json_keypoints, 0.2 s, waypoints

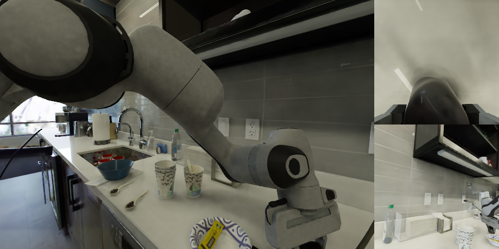R 592 -400 33, -13 -23 -96, 87 -50 0, 53. Camera 170 -403 360, 74 66 -9, 67 -75 0
{"arm": {"points": [607.6, -372.8, 148.6, 560.1, -381.9, 32.8, 623.8, -418.6, 32.9]}}

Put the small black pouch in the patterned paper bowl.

{"arm": {"points": [608.6, -368.9, 161.9, 563.3, -379.3, 46.1, 622.6, -413.4, 46.2]}}
